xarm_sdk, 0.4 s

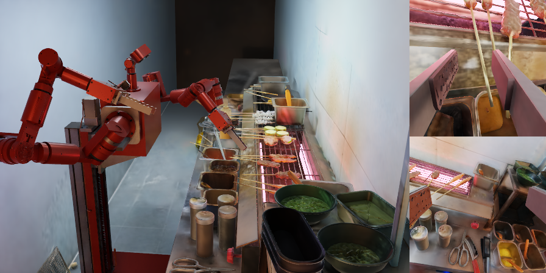R 181 -484 531, 93 -2 -38, 10 -96 27, 94. L 454 -82 269, 65 -35 -67, -14 -93 34, 33. Camera 477 -1712 904, -10 93 -34, 99 11 0
right.set_servo_cartesian([181.3, -484.1, 530.8, 144.2, -62.2, 38.3])
right.set_gripper_position(849)
left.set_servo_cartesian([453.8, -81.6, 269.1, 153.0, -41.0, 9.9])
left.set_gripper_position(294)

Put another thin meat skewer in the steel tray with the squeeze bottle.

right.set_servo_cartesian([181.5, -484.0, 530.6, 144.2, -62.2, 38.3])
left.set_servo_cartesian([480.5, -79.2, 245.3, 155.3, -41.6, 6.0])
left.set_gripper_position(289)
